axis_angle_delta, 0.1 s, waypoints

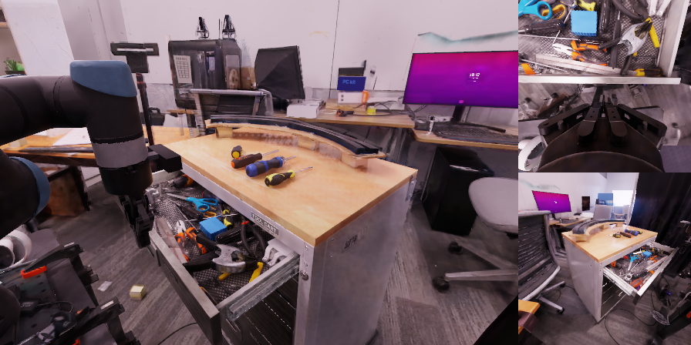R 275 -56 -11, -1 -1 -100, 2 -100 1, 1. Camera 201 -495 295, 58 71 -41, 77 -64 -1

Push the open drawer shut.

position: 0.5 -0.1 -5.4; rotation: -0.72 0.46 -0.51 0.9; gripper: 0.0
